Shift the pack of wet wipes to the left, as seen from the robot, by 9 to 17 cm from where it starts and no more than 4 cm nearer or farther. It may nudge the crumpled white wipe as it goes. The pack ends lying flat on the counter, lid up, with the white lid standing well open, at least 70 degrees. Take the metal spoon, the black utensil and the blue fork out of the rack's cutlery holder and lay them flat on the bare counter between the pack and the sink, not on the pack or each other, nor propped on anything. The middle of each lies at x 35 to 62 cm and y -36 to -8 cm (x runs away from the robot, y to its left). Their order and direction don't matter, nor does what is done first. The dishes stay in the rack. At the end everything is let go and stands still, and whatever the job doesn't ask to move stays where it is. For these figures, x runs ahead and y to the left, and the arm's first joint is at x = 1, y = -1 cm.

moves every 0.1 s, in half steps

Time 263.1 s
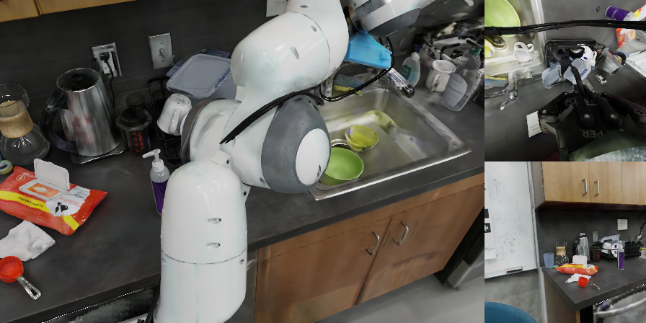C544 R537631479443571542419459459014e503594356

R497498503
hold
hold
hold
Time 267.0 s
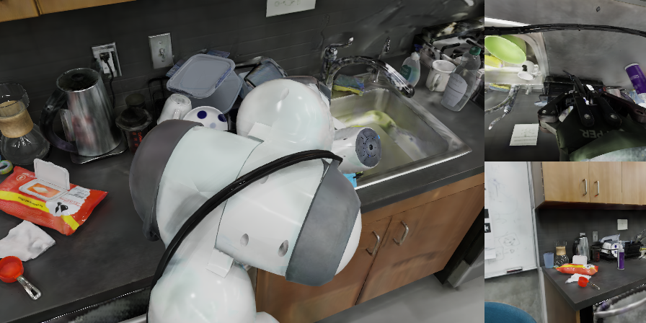C544 R525686439464570561413498450015e500575316

R515592427500492494490
R513590434500492494490
R513596440497492494490
R510598445497492494490
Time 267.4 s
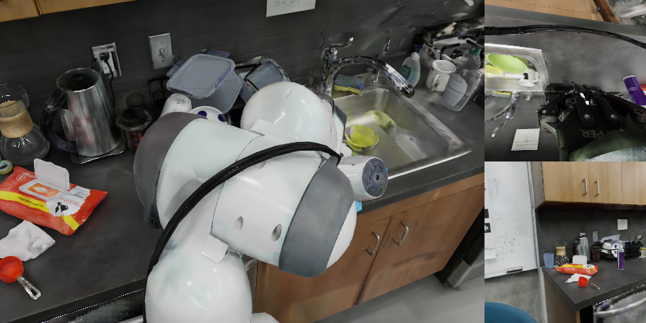C544 R528696432464570561413498451014e500576320

R507594451497490494490
R504576459497490494490
R500570465497492494490
R499562469499492493490
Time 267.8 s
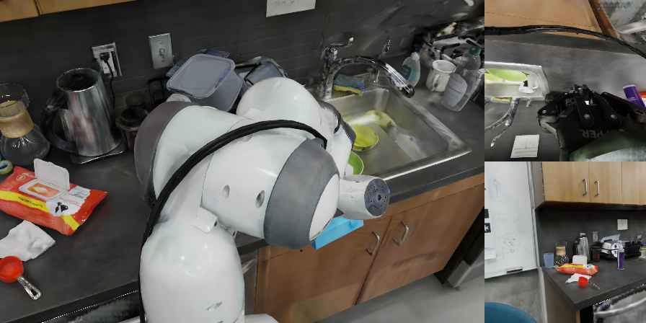C544 R530705428463571561413498450014e498578328

R497556473500492494490
R497552473500492494490
R496540477499492496490
R497534479499492496490
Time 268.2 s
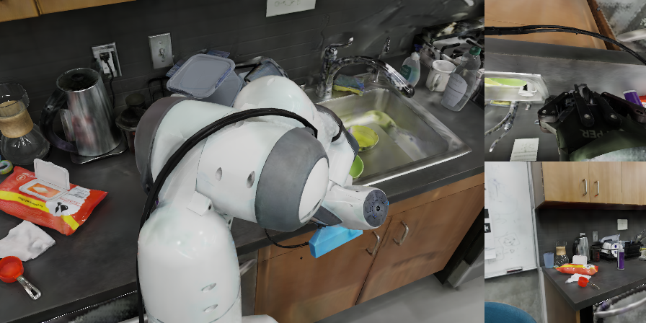C544 R531711427463571560413498450014e496579333

R497530481500492494490
R495530483500492494490
R497532481500492494490
R497534481500492494490
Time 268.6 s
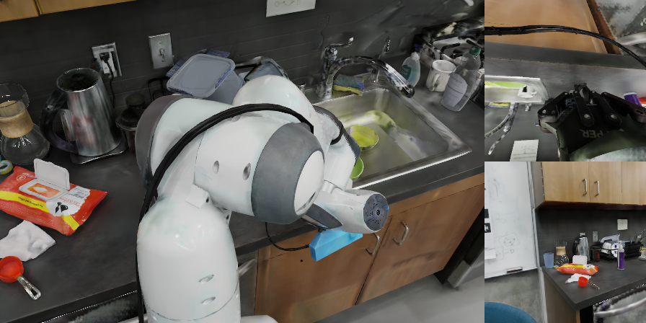C544 R531713426463571561414498450014e496580336

R495530483500492494490
R495524483500494494490
R494520484500494494490
R492516485500494494490
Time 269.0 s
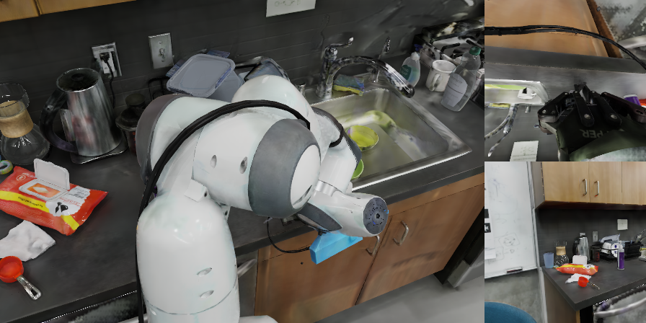C544 R531715426463571561414498450014e495581338

R492512485499494496490
R492512485499492496490
R494510487499494496490
R494508487500494497490
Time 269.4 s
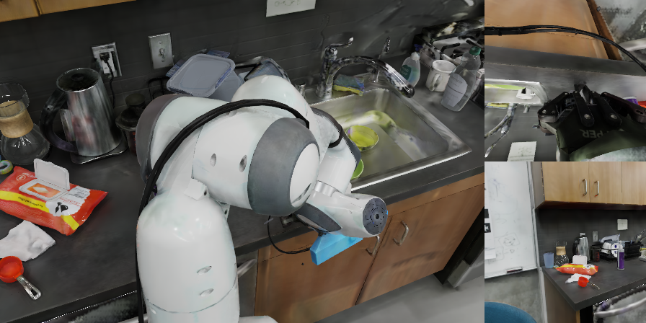C544 R531716425463571560414499448014e495581338

R493506490
R495502491
R496500493
R497498497
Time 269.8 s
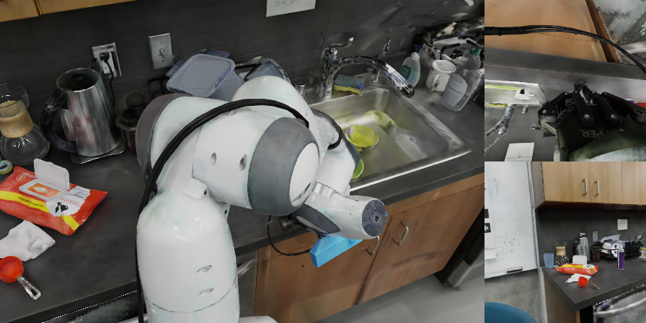C544 R531717424463572559415500447014e495581338

R497498497
R497498497
R497498497
R497496497
R497496497
R499496499
R499496501
R500496503
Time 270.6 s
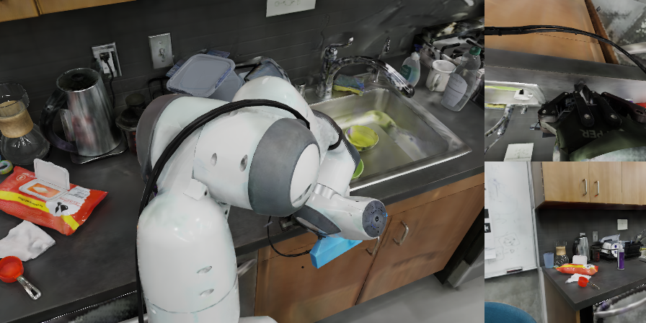C544 R530717424463572559415500447014e495581338

R500496503
R501496504
R501496504500502500514
R501496504500502500514
R501496504500502500514
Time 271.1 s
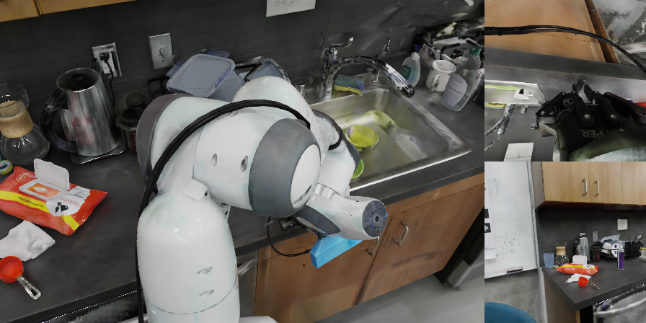C544 R530717424463571559415500447025e495581338

R501498501500502500505
hold
hold
hold
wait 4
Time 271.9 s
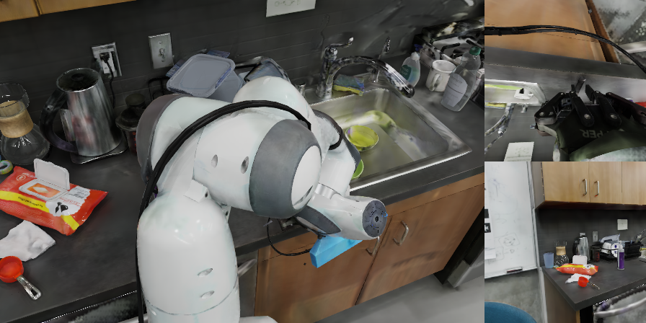C544 R530716424463571559415500447028e495581337

R503472497
R506440495
R499410511494500500540
R491390529490500501540
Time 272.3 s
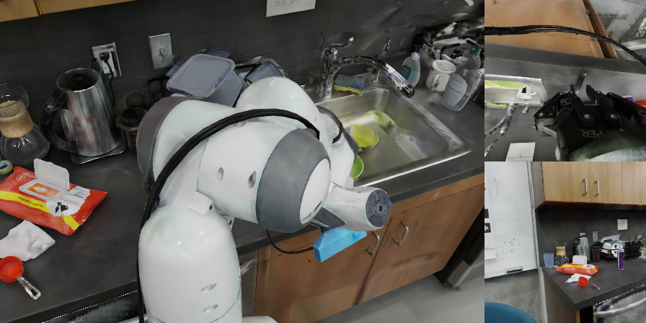C544 R532711424464574557415499447036e497579331

R477378561483502502537
R471378588477504502528
R466382606470504500518
R468392614468504497509
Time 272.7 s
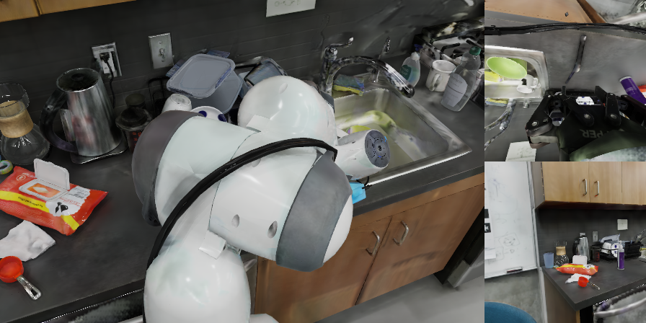C544 R529691435464579550414493449068e499576321

R470402616465504497500
R471408615465504500500
R477418615462502499500
R480424618460502498500
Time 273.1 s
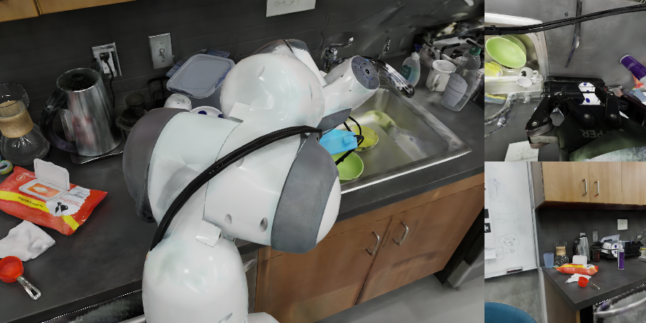C544 R524673451464584541413485453069e496577325

R481430622461502495500
R479434626459502494500
R488468594466500493500
R498500561475498493500
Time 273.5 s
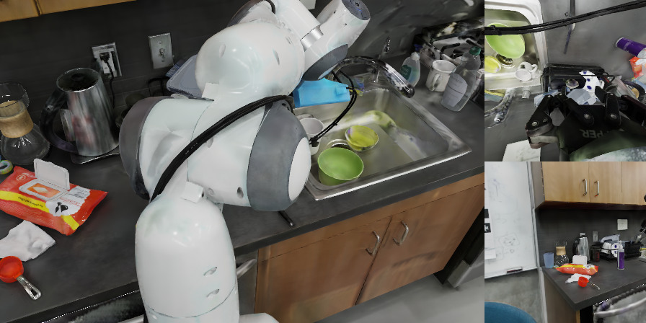C544 R520659465464588532412480457069e492581338

R506524527481496493500
R505530509485496495500
R500524503487496498500
R496518501489496499500
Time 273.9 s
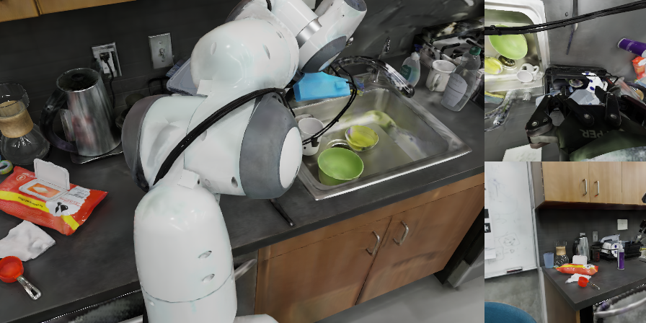C544 R521661469466590527412479457069e490584344

R496516501490498498500
R497512503494498497500
R499508501
hold
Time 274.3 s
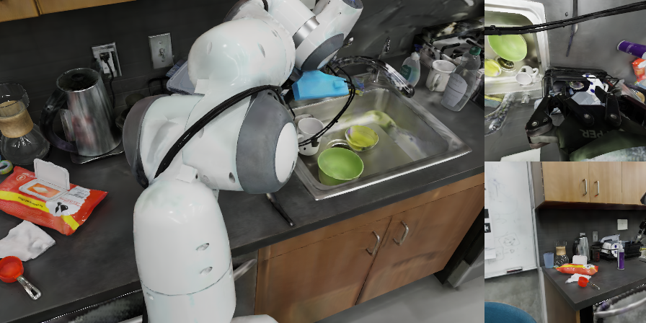C544 R521663469467591524412479457069e490585347

hold
R499496499
R497496497
R497496497
R499498496
R499498496
R499498496
R499498496
R499498496
R497500497
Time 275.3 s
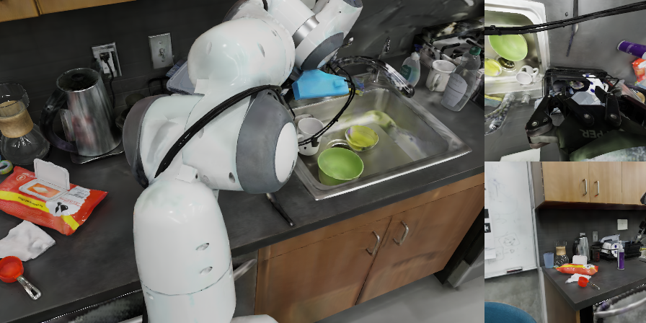C544 R521662469467591524412479457069e490585347

R497500497
R497502497
R497504497
R497502497
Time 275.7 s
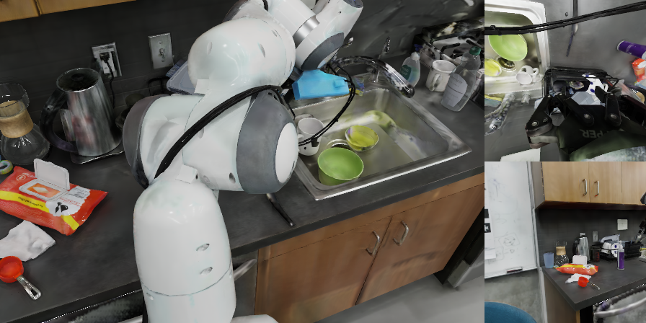C544 R521662469467591524412479457069e490585346

hold
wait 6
R492518512
R483536520
R477548529
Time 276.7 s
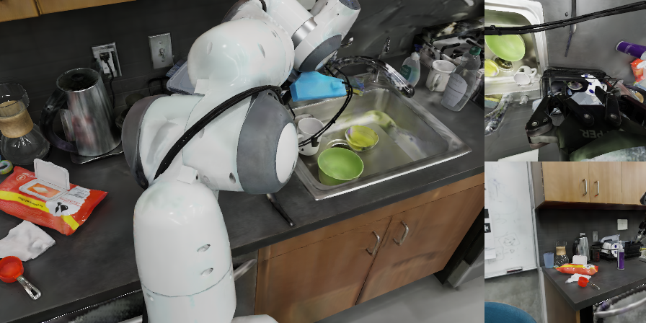C544 R519663469466591524413478457069e490585346

R478552536
R482548537
R488542535
R494534532
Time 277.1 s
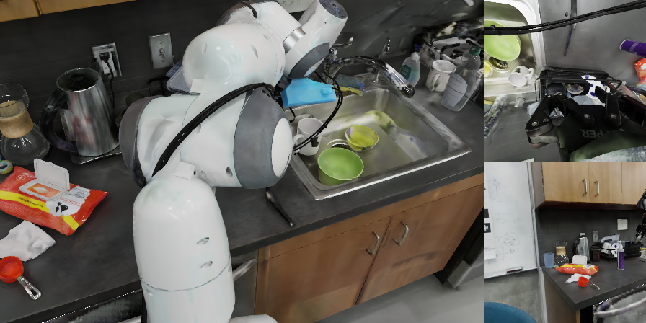C544 R515670472467591523413479456069e488587349

R497528530
R501522526
R500520524
R500522524
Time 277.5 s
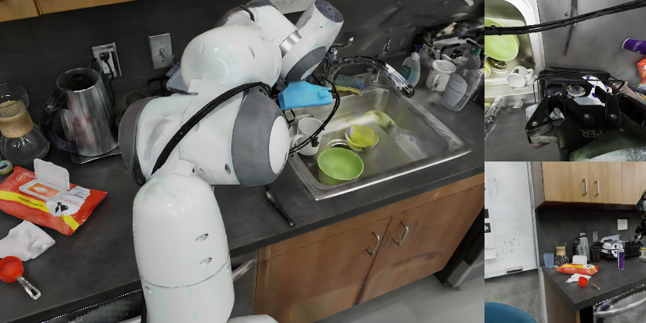C544 R514673473467592523412479457069e488588350

R500524524
R499524523
R502520520
R503516519
